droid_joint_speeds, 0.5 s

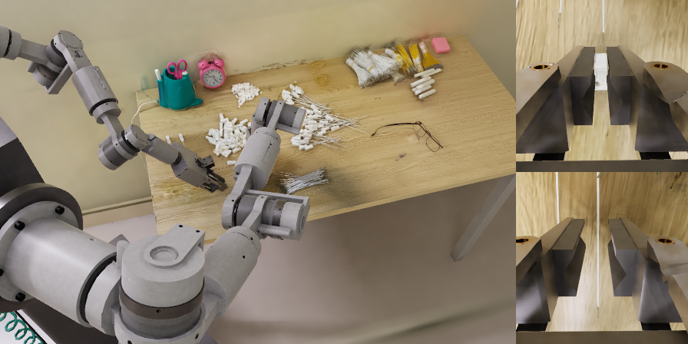R joints 154 -100 -99 -22 16 71 47, 544 -34 33, 13 17 -98, -31 -93 -21, 16. L joints 39 94 3 -73 -17 70 -93, 440 10 33, 51 -17 -85, -32 -95 0, 7. Camera -33 -652 1188, 40 43 -81, 73 -68 0

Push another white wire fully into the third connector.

[-0.04, 0.01, 0.00, -0.06, -0.01, 0.01, 0.00, 0.75, -0.01, -0.01, -0.01, 0.03, -0.01, -0.04, 0.02, 1.00]
